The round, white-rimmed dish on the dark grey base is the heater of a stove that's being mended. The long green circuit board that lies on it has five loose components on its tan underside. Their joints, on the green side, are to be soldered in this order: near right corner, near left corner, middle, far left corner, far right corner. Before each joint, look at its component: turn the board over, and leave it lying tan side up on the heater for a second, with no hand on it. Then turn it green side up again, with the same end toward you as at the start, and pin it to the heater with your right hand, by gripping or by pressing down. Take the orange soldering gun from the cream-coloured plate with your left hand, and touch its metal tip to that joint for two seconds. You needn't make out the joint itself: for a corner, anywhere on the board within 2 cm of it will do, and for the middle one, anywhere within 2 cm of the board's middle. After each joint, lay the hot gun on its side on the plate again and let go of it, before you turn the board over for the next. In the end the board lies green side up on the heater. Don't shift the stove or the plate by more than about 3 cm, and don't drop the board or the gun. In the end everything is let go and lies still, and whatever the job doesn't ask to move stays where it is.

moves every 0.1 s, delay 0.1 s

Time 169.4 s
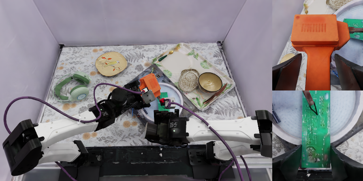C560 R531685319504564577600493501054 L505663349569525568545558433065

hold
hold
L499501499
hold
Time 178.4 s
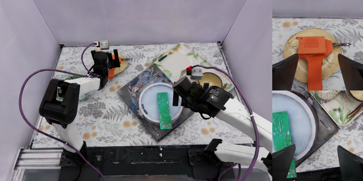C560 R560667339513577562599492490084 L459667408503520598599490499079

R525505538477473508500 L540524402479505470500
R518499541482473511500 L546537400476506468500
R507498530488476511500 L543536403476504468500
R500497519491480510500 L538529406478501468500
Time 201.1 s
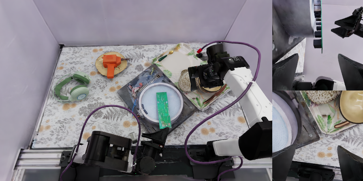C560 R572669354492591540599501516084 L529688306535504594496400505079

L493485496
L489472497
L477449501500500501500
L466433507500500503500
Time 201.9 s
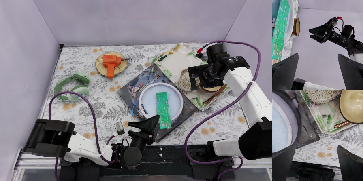C560 R572669354492591540599501516084 L512659318530504595498400505079

R478501482506502499500 L456529566501508550500
R467499475510504499500 L458529562499511550500
R459497470514506499500 L460527560498513549500
R459495470516509500500 L463524558497514547500
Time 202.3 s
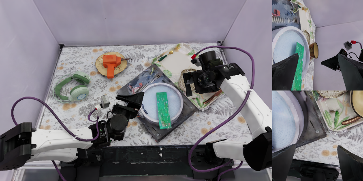C560 R563670344492590544598499520084 L494661342522515596538408506079

R460497473516512500500 L468517559497515543500
R461499474516514500500 L472510560499515540500
R461500475516516499500 L473514563499515539500
R462500475517517499500 L473518565500515538500
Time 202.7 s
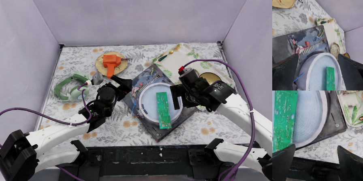C560 R547670332492583555598497520084 L479667363516529595571431509079

R465499475517518499500 L472516568501514537500
R468502474517518498500 L471512571503513536500
R474509480516518498500 L470507574505512535500
R477512486516517500500 L467504576507511535500
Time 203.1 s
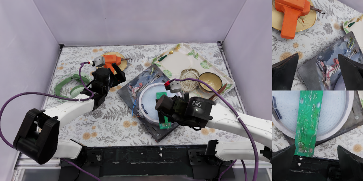C560 R533674320497577564599492515084 L468676384510540591592462507079

R488517498514515502500 L467503574508510533500
R496522506511512503500 L468502572509509531500
R503523509508509502500 L478504561509508524500
R503524509507506501500 L487506552509507517500
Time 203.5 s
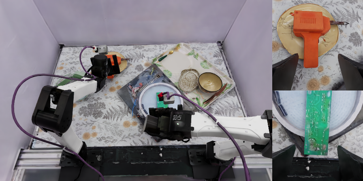C560 R530681317502573569600492505084 L457683404502543590600492501079

R499516509506504501500 L495504537508505509500
R498511509506503500500 L500499527508504504500
R499506508505502499500 L500490520509503500500
R500502507505502499500 L500483517510502499500
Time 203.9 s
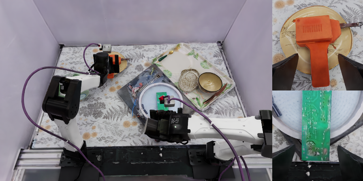C560 R529685317502572569600495503084 L456690409502544590600502497079

R502501507505502498500 L500481516509501498500
R503501506505502497500 L499482515508501497500
R504501507505502497500 L499484514508501497500
R504501506504502497500 L499485513507501497500
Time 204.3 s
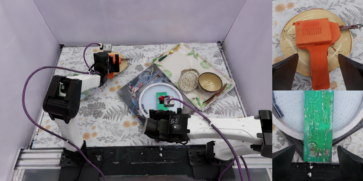C560 R529685318502571570600495502084 L457688411503542591600502496079

R504501506504502497500 L499488511506500498500
R503500504503501498500 L500491508505500498500
R502500502 L501494505503501499500
L501497501
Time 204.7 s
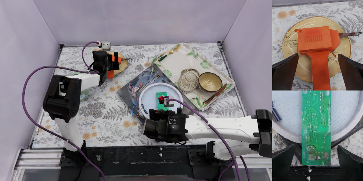C560 R530686319504569572600493501084 L456685414504536593600501496079

hold
hold
hold
hold
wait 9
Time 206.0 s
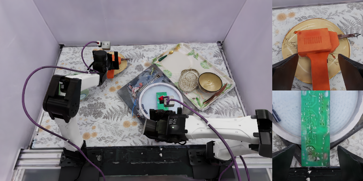C560 R530686319504568573600493501084 L456685414504536593600501495079

hold
R500500499499500500460 L499505499500499500505
R499500499499500500460 L499509498500498500505
R499500499499500500466 L498519499
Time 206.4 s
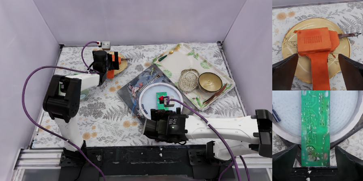C560 R530686319504568573600493501054 L456685413504537593600501495084

R499500499499500500486 L499529499
R499500499499500500486 L498537500
R499500499499500500486 L498542499
L498535501
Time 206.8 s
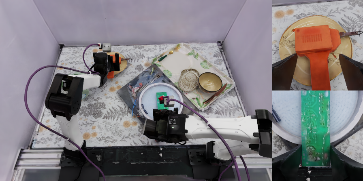C560 R530686319504568573600493501054 L456692414504538593600501495084

L498526502
R498501499 L498517502
R498501500 L497513501
R498501500 L497510500
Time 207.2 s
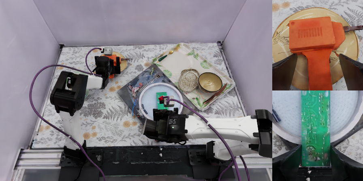C560 R530686319505568573600493501054 L457697415504538593600501495084

R498501499 L497509499
R498501499 L497508499
R499501499 L497508498
L497508498
R499501499 L497508498
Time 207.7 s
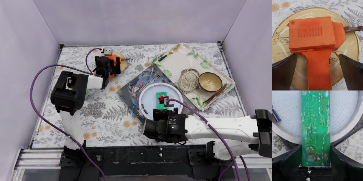C560 R530686319505568573600493501054 L457698415504537593600501495084

R499501499 L497508498
L497507498
L498504498
hold
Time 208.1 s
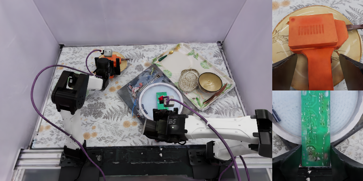C560 R530686319505568573600493501054 L456700415504536593600501496084

hold
hold
hold
hold
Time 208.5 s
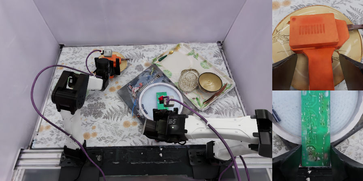C560 R530686319505568573600493501054 L456700415503536593600501496084

L500500499499500500460
L500500499499500500460
L500500499499500500460
L500500500499500500460
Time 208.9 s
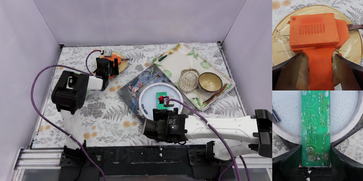C560 R530686319505568573600493501054 L456700415503536593600501496066

L500500499499500500460
L500500500499500500460
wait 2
L501488502
L502476505
L502453507
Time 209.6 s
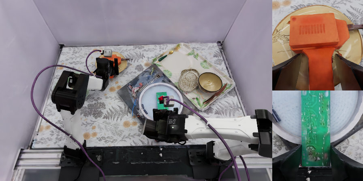C560 R530686319505568573600493501054 L456700415503538593600501496066

L502430508
L502420507503500500490
L502410509509500499490
L503413515515500498490
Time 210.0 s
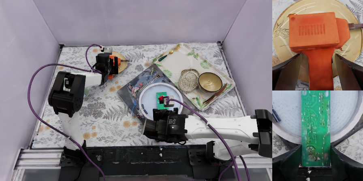C560 R530686319505568573600493501054 L455698411501554584600504496066

L505415522520500496490
L506417528523500496490
L507418531525500495490
L507418531526500495490
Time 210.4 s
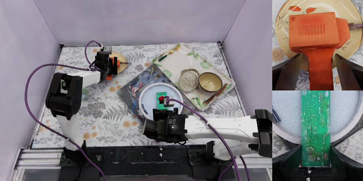C560 R530686319505568573600493501054 L454697408500558582600505496066

L507418531526500495490
L507419531526500495490
L507422531526500495490
L506430529525500495490
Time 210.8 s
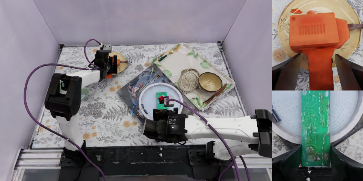C560 R530686319505568573600493501054 L455690410501554584600504496066

L505447523521500496490
L504468518515500497490
L503486514510500499490
L502496510506500499490
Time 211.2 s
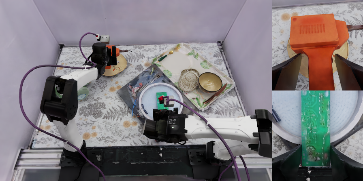C560 R530686319505568573600493501054 L456677414502543590600502497066

L501498509505500499490
L501499508505500499490
L502501507504500499490
L502504505
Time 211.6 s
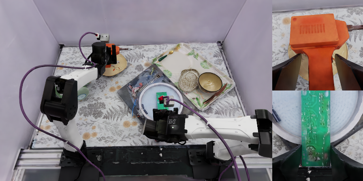C560 R530686319505568573600493501054 L456675416502538592600501497066

L501507502
L500510501
L500509500
L500505499
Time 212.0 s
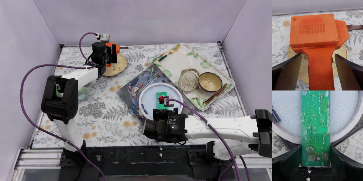C560 R530686319505568573600493501054 L456676417502538592600501497066

hold
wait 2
L504496495501502502490
L507493491502504503490
L517484478503509508490
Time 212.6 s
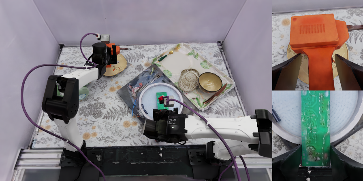C560 R530686319505568573600493501054 L456678416502539592600502496066

L527473467505514512490
L541457453509520516490
L551441446513525518490
L553435442515527519490
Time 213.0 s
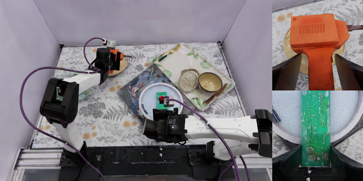C560 R530686319505568573600493501054 L465677405511540591597516481066

L550439441515527520490
L543453438514526521490
L537468435512526523490
L531481436510524523490
